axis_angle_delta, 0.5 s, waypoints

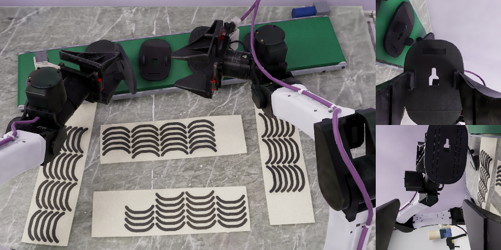R 421 7 188, 22 97 -10, -16 -7 -98, 85. L 442 154 150, 89 -35 -30, 30 -6 95, 64. Camera 2 -5 863, 39 -1 -92, 3 -100 2

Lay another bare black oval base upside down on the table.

right position: 0.3 2.0 0.7; rotation: 0.61 -0.78 0.12 0.7; gripper: 8.6
left position: -0.5 -2.4 3.3; rotation: -0.60 -0.75 -0.27 10.4; gripper: 5.0
